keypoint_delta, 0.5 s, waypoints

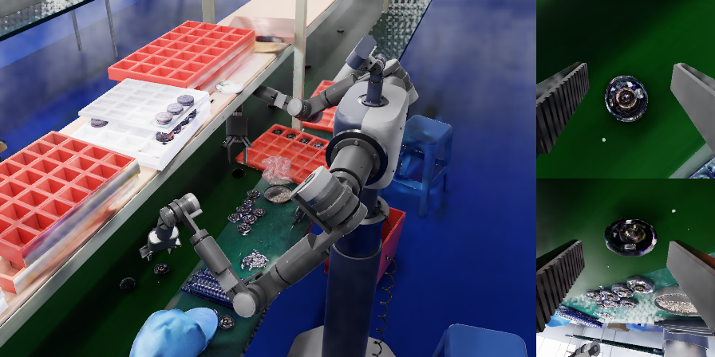R -129 1224 1912, 1 81 -58, 92 22 33, 63. L -360 1224 1345, -24 85 47, 89 0 45, 63. Camera 1289, 0 56 83, 100 0 0

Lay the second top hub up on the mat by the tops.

R498520488496505503506504505 L500500500504500502496500498
